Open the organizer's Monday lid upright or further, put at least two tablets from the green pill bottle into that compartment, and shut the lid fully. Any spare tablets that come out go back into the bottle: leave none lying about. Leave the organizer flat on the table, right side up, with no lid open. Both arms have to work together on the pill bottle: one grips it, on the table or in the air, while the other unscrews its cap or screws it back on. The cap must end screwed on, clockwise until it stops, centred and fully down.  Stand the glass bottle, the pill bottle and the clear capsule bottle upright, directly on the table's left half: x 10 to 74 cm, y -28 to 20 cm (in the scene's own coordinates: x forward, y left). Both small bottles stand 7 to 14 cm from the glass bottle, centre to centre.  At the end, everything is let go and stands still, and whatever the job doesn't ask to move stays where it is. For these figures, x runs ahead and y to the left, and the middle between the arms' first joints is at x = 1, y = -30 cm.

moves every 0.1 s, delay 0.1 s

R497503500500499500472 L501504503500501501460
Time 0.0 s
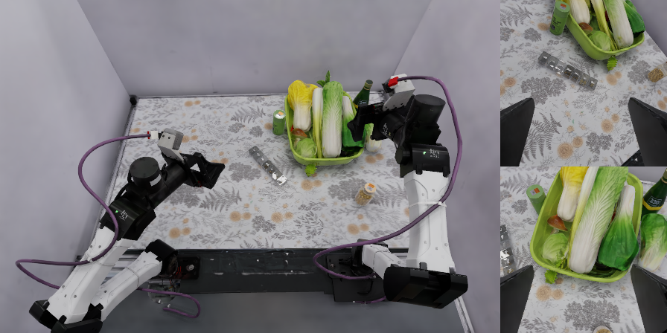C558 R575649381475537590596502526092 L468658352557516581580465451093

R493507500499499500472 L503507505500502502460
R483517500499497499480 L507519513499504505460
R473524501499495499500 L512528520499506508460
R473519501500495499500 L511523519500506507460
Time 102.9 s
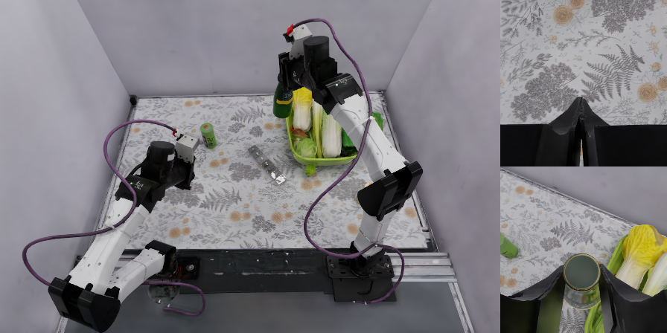C558 R519641418459537584590499544030 L450687358532564570591501458000

R453551514494494499490
R458548512495495499490
R456547510495494499490
R456543508496494499490
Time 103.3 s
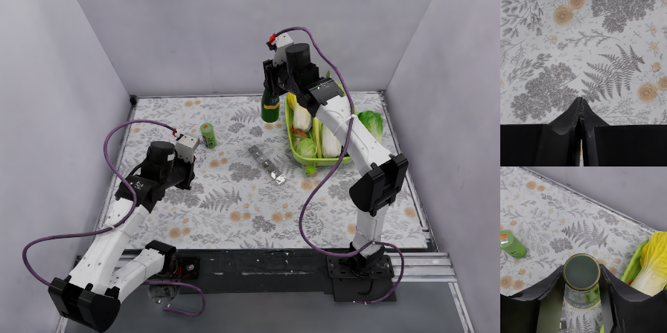C558 R508649420455538581587499549030 L450687358532564570591501458000

R453543510496494500490
R459540509496495499490
R457540508496495499490
R456535507497494500490
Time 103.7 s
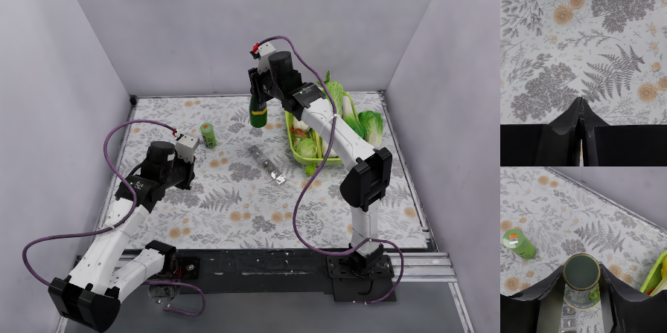C558 R498658421451541577584499554030 L450687358532564570591501458000

R453530508499494501490
R459524507500495502490
R459529505499494501490
R459535504498494501490
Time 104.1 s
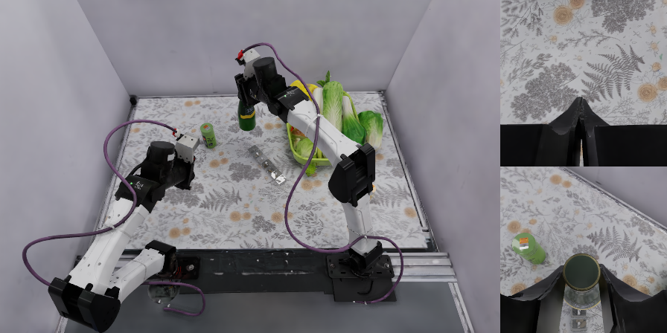C558 R487664423447540575581499558030 L450687358532564570591501458000

R461534505498494501490
R465542504498495500490
R471549501498495500490
R480551500498496500490
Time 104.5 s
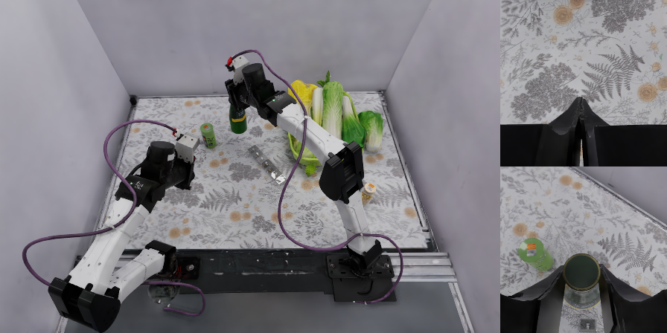C558 R479670425444540573579499561030 L450687358532564570591501458000

R486552499498497500490
R490550498497498499490
R491543497497498500490
R491535498
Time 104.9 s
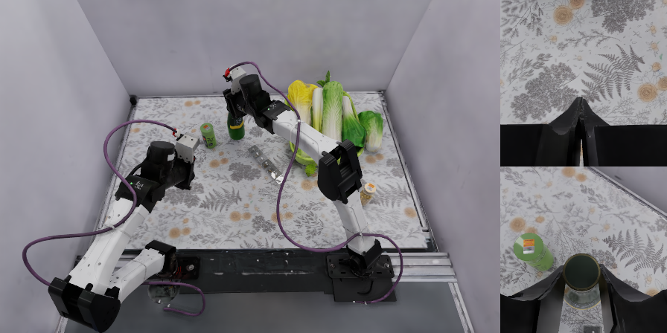C558 R477680425444541572578499562030 L450687358532564570591501458000

R491532497
R492529496
R493529495497498499490
R493529495497498499490
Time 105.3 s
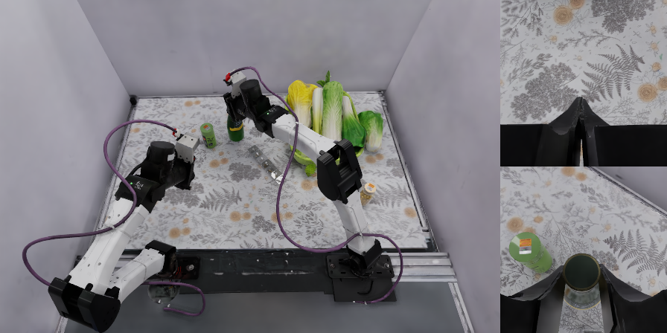C558 R477684426443539573578499562030 L450687358532564570591501458000

R493531495497498499490
R493533494496498499490
R494534494496498498490
R494533493496498498490
